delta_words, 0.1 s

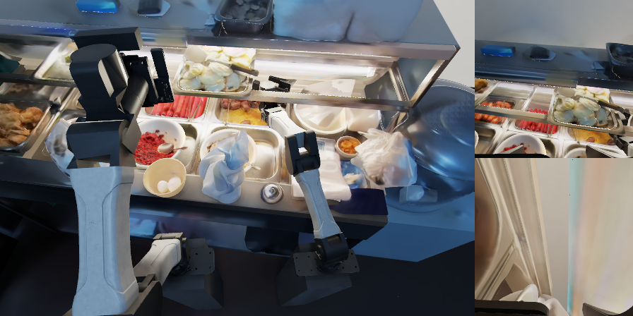R 224 773 871, 47 16 87, 8 -99 13, 74. L -196 370 441, -4 21 98, 100 -2 4, 74. Camera 842, -2 83 55, 100 2 0

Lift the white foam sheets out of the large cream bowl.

R right 6 down 5 away 13 tipnear 2 ccw 3 tipleft 1 open 1 L right 0
